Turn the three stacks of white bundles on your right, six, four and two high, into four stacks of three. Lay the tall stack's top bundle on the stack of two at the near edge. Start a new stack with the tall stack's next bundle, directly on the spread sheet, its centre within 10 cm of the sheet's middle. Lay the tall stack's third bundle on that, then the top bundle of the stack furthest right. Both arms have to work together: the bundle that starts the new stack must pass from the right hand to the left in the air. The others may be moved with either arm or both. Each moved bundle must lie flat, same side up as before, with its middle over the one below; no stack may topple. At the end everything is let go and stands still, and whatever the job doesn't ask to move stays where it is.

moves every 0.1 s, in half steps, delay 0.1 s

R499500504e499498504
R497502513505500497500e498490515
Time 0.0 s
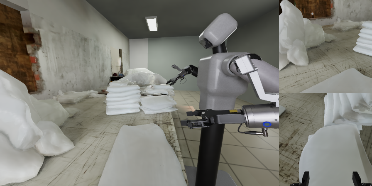C511 R575537544420556480475499597071e687532515 L538539341421527555557500582071e661538344

R492506527510498491500e494480532
R488508542513496486500e488468552
R482508554517496484500e481458564
R474506560520496481500e473450573
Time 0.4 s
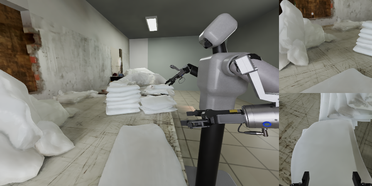C511 R572539552425564484473493596071e684526524 L538539341421527555557500582071e661538344

R463502567524494480500e463440581
R453500569528492479500e449434585
R443496570530490478500e436428584
R430492565530488478500e421426581
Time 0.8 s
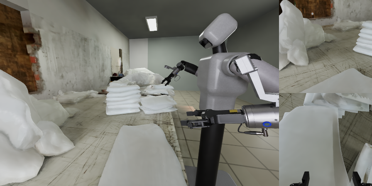C511 R564539566436577494467479592071e674514540 L538539341421527555557500582071e661538344

R416490558532488478500e406426577
R402490547533486477500e393428566
R391490533532486480500e382430554
R385490518531484482500e376438541
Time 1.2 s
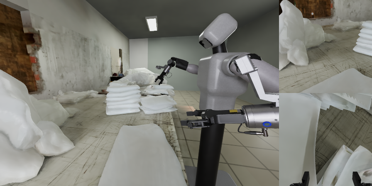C511 R545537577448585508455465582071e655501553 L538539341421527555557500582071e661538344

R381494503531484482500e371446528
R377498487529482485500e370456514
R378502473526482487500e374464500
R386508465524482490500e380472491
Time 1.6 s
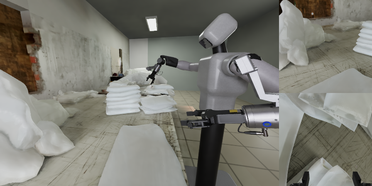C511 R525536577455587520444455570071e633492557 L538539341421527555557500582071e661538344

R394510456522484490500e391482484
R407512451518484491500e402488477
R420512450515486492500e416492476
R436512458511490495500e433496478
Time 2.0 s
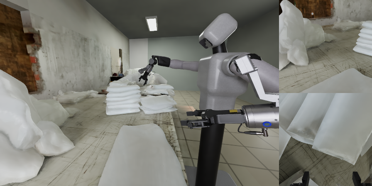C511 R503537568458586529433449555071e612488554 L538539341421527555557500582071e661538344

R454510464508492498500e452498481
R474506480506496499500e472500488
R490504494e486500495
hold
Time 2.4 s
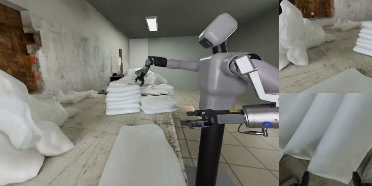C511 R497539563458585531431448550071e604487551 L538539341421527555557500582071e661538344

hold
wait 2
R500510498
R500518498
R498524499
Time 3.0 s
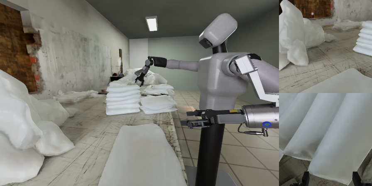C511 R496540564458585531431448550071e604487551 L538539341421527555557500582071e661538344

R498524499e502488500
R500524500e501484498
R499516504
R498516500
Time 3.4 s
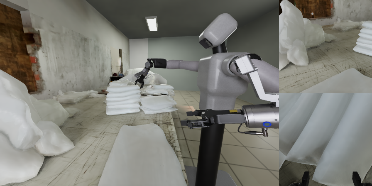C511 R496545564458586531431448551071e604487551 L538539341421527555557500582071e661538344

R500522498
R500524498
R500524498e500490498
R503514487e502484500
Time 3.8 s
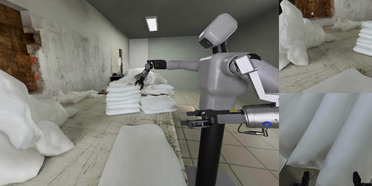C511 R496549564458585531431448550071e603488551 L538539341421527555557500582071e661538344

R509504477
R511504468500496498500
R513504468
R512506472
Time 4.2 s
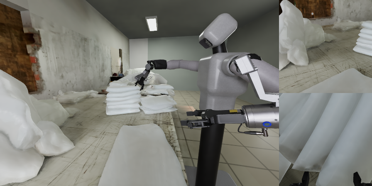C511 R497549560457585531431447550071e604486551 L538539341421527555557500582071e661538344

R510506475
R510504473
R511504468498496499500e504486499
R512504466e504484501
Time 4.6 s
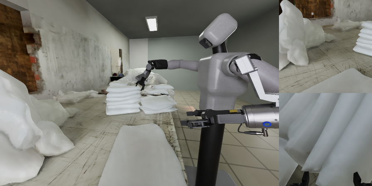C511 R498550555457585531431447549071e605486551 L538539341421527555557500582071e661538344

R513504470
R510508475504498507494
R505512480510498516494
R506516484516498521493
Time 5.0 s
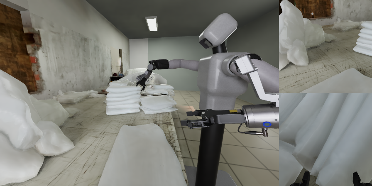C511 R499549551451580534434440546067e607486552 L538539341421527555557500582071e661538344

R506520484516498523495
R505520486516498523494
R505520486516498523495e512512505
R505520488516498523494e507510502
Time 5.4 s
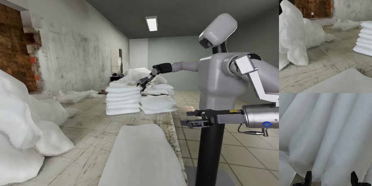C511 R498551549436564543448423537061e611491554 L538539341421527555557500582071e661538344

R504516491517498520495
R504518491516498521500
R504520491516498523500
R504522493516500525500
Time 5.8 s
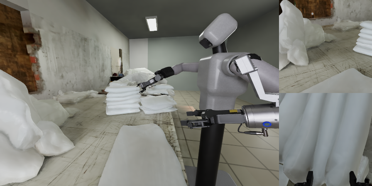C511 R498551548427547549461412527058e611494554 L538539341421527555557500582071e661538344

R504522491518500524500
R501516489518498522500
R500512490518498522500
R500510494509498512500
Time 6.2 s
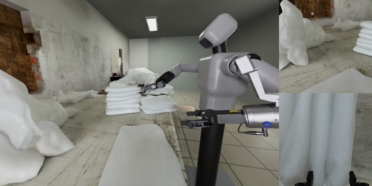C511 R497551547420524555480403514058e607495552 L538539341421527555557500582071e661538344

R501510496
R501506498
R501508498
R503498497503500503494
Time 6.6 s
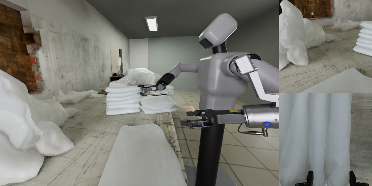C511 R497552547419520555484402511057e604496551 L538539341421527555557500582071e661538344

R505488497506500509494
R505484497507500511494
R503480495507500511500e486486493
R501474496509500512500e484486494
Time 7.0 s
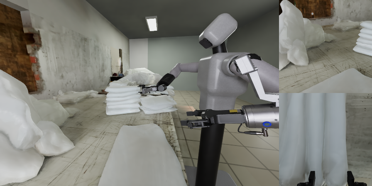C511 R498550547418513556489401508051e604496551 L538539341421527555557500582071e661538344

R499466494510498514500
R497478497506498509482
R500492500503500503482
R500494500500500502485
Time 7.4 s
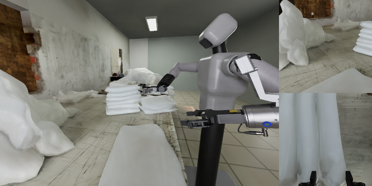C511 R499547546417506556495400503047e602494550 L538539341421527555557500582071e661538344

R498494500500500502486
R498494500500500502486
R498484500
R498476500503500505490
R498468500504500507490
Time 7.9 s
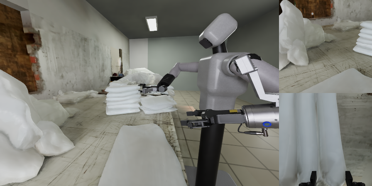C511 R499545546417505556496400503047e602494550 L538539341421527555557500582071e661538344

R500470498503500505490e498482499
R500470498503500505490e498480499
R497468497504498507490
R498478499
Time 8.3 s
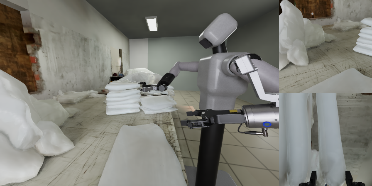C511 R499541546417501556499400500047e602492550 L538539341421527555557500582071e661538344

R500488500
R500494500
R500494500
R500494500
R500494500
R498496500
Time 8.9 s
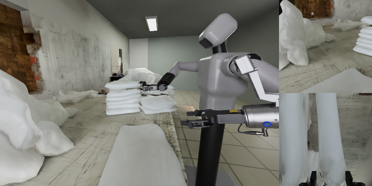C511 R499540546417500556500400500047e602492550 L538539341421527555557500582071e661538344

hold
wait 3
R505500505e507500502
R517500520e523502511
R537502542498502500490e550506520
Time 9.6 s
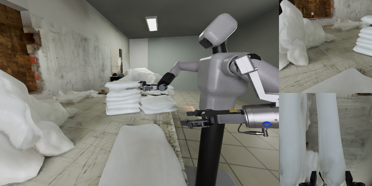C511 R499539547417499555501400500047e604492551 L538539341421527555557500582071e661538344

R557504562497506503490e575510527
R576506572497506503490e597514527
R591510574496506501490e617516524
R605510575496508501490e632518517
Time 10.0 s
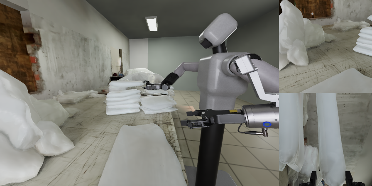C511 R510539558417498556503400500047e620494555 L538539341421527555557500582071e661538344

R613506567499508502490e641518504
R617508557498506500490e644518489
R617506547498506500490e642516475
R614502535500508500490e635518462
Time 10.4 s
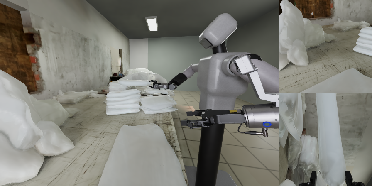C511 R531538569419496558505400500047e646497555 L538539341421527555557500582071e661538344

R600498522500510502490e618520454
R588494513500508502490e601516452
R572494507500506500490e583512453
R555496505e562508460
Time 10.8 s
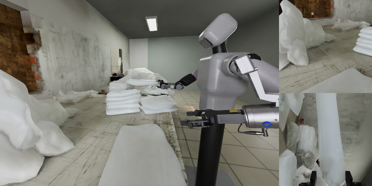C511 R552537573421494562506400498047e670500547 L538539341421527555557500582071e661538344

R533498502e535506475
R515500502e514502490
R504500501
hold
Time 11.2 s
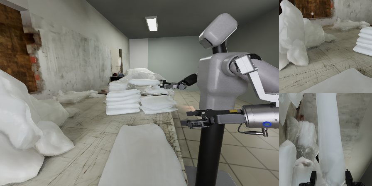C511 R556537573422494562506400498047e677501542 L538539341421527555557500582071e661538344

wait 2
R504500501500500502490e501504498
R516496504501500506490e517506485
R532492513502500508490e537510468
R549492517504498509490e557510449
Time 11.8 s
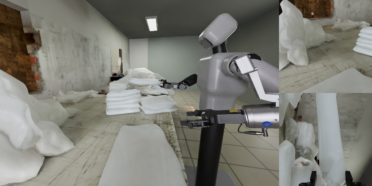C511 R558536573421491561509400497047e681502538 L538539341421527555557500582071e661538344

R565496515504496509490e569512429
R579504509503496505490e575514411
R589514501505496503490e573516395
R594526489504494499490e568516382
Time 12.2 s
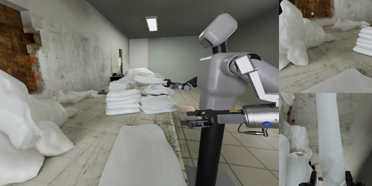C511 R569535573418485556514401494047e692504525 L538539341421527555557500582071e661538344

R593542477500494494490e557516372
R590552463500494490490e544514370
R585560452497494488490e532514371
R578566448493494487490e519510378
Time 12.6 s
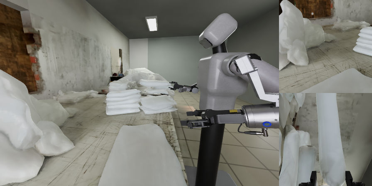C511 R588545563413490547508401494047e703507499 L538539341421527555557500582071e661538344

R565566447490494486490e508508391
R551560450490496486490e500506409
R539546459491498490490e497506431
R525528477495500495490e496504458
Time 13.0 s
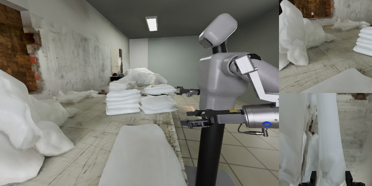C511 R597555553410500543500400499047e704508482 L538539341421527555557500582071e661538344

R511510493e498504484
hold
hold
hold
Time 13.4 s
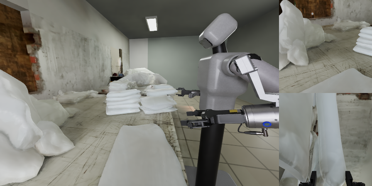C511 R600558551410502543498400501047e704508477 L538539341421527555557500582071e661538344

hold
R505508497
R511516495
R516522496500498500490
R514522497
R510524500
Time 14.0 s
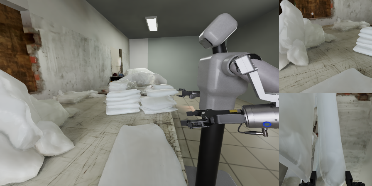C511 R602561550409501542499400500047e704509477 L538539341421527555557500582071e661538344

R508524498
R504524499
R502526500
R500526500
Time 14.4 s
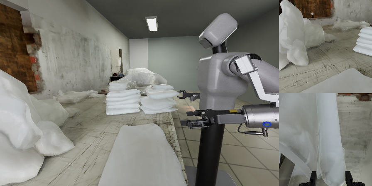C511 R603565550409501542499400500047e703511477 L538539341421527555557500582071e661538344

R500526502
R500516502500500500524
R500506502500500500524
R502502500500500498518
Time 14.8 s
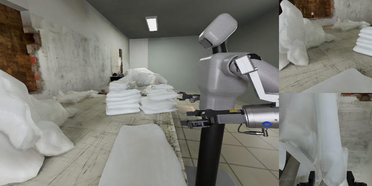C511 R603569550409501542499400501066e703514479 L538539341421527555557500582071e661538344

Re503492512
R504504499e503490512
R504502499
R512502497
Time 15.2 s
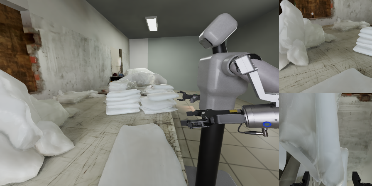C511 R603569550409502542499400501070e703513479 L538539341421527555557500582071e661538344

R521502493
R524504490
R526504489
R526504489
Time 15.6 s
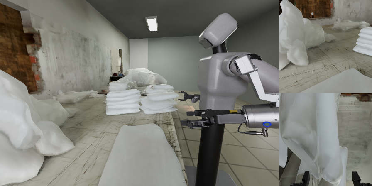C511 R607569548409501542499400500070e704511478 L538539341421527555557500582071e661538344

R527504491
R525502492
R522500490500498500500
R516496492500494500500
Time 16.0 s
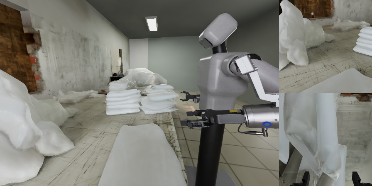C511 R611568546409501542499400500070e704508477 L538539341421527555557500582071e661538344

R513492495500490498500
R510484498500486498500
R506480500500484498500
R504478501501484498500
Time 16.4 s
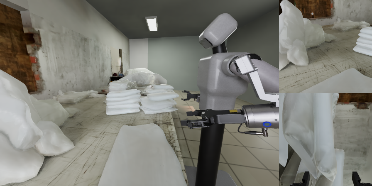C511 R613565545405501533499400501070e705505480 L538539341421527555557500582071e661538344

R502478501501484498500e501496504
R502478501500482498500e499504496
R503474505502484500500
R503474503502484500500
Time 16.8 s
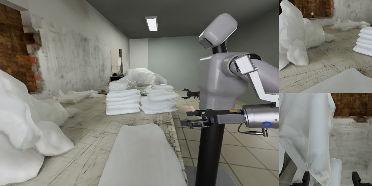C511 R613561545402501522499400501070e705504481 L538539341421527555557500582071e661538344

R502478501501482498500e499508504
R502478501501482498500e497518497
R501474506502486501500
R501474504500484502500
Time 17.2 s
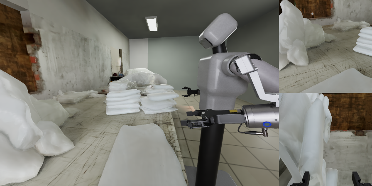C511 R613556544400502509498400501070e705505483 L538539341421527555557500582071e661538344

R500478502500484500500e498514509
R502478501501484498500e497522503
R501474504502484501500
R499484504502490501500
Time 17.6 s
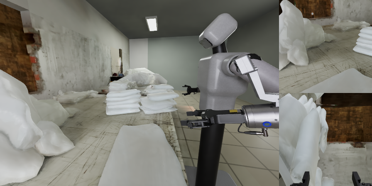C511 R613552544400502497498400501070e705507485 L538539341421527555557500582071e661538344

R499496504
hold
hold
R492504492e500504498
R469516468502492500500e496526491
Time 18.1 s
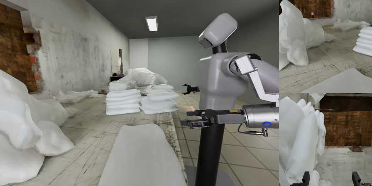C511 R613551544400501494499400500070e704508487 L538539341421527555557500582071e661538344

R437524437507482502500e487560483
R405526415512476507500e475590475
R380520400519474512500e462608470
R362508394526474514500e446620466
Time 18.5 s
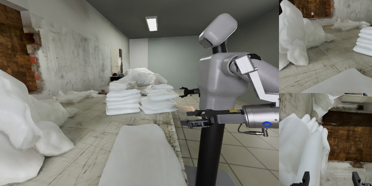C511 R596558527402503478499401490070e699522483 L538539341421527555557500582071e661538344

R354488400533476517500e430622466
R352468411538482519500e416618467
R358450428540488521500e408606469
R373438447538494519500e405590476
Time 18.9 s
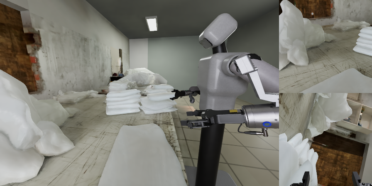C511 R572558511406503467508406468070e687542478 L538539341421527555557500582071e661538344

R394432465535498518500e413570481
R422438476527500516500e429550487
R453454487516502513500e454528491
R482478494506500507500e480512495
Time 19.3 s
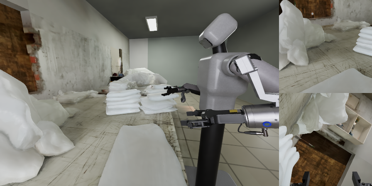C511 R553548505406502466517416448070e673555474 L538539341421527555557500582071e661538344

R496492499
hold
hold
hold
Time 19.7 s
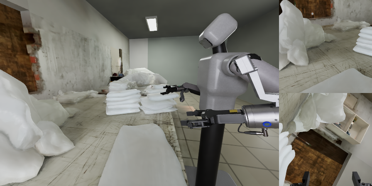C511 R552546504406501466519417447070e670556474 L538539341421527555557500582071e661538344

R495498503e498502499
R482496509499504504500e490506500
R465494517498508509500e480512503
R446490522495512512500e467518508
R427486529492514516500e456524513
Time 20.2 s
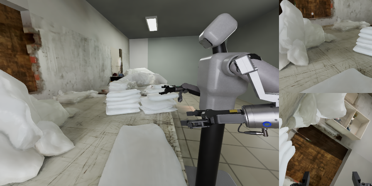C511 R547545507405497470519418447070e667558474 L538539341421527555557500582071e661538344

R411482532490516517500e443528520
R396480538485520516500e432530523
R384476537483522516500e422530526
R371478536479522514500e410526529
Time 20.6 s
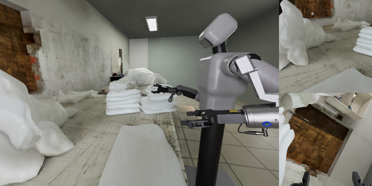C511 R528542515402485485520415451070e655563478 L538539341421527555557500582071e661538344

R362478532476520510500e401522533
R354480526472522505500e393516535
R350486517471522499500e389506536
R348492503469518493500e384498537
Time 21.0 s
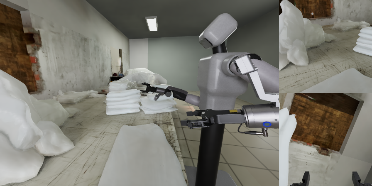C511 R501541524402481507516408464070e636567484 L538539341421527555557500582071e661538344

R350500494468516487500e380486538
R356506486468516481500e380476540
R370512481471516474500e382464540
R386516479474518469500e386454539
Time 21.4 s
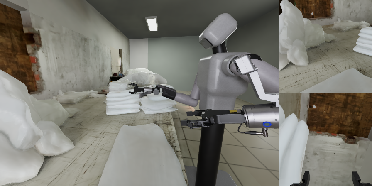C511 R469545523403501525496401490070e611563493 L538539341421527555557500582071e661538344

R405520482477520465500e390444538
R425522490478520462500e396436536
R447516501481522464500e405428534
R470512514483526465500e415424531
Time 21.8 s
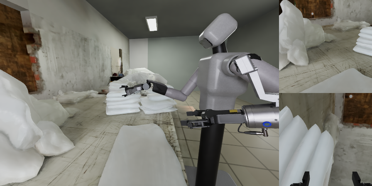C511 R455553522411530536471405508070e593553499 L538539341421527555557500582071e661538344

R489508523484530467500e425422529
R504502532482532469500e434420527
R516492539483532473500e444420524
R525484543484534477500e454422524
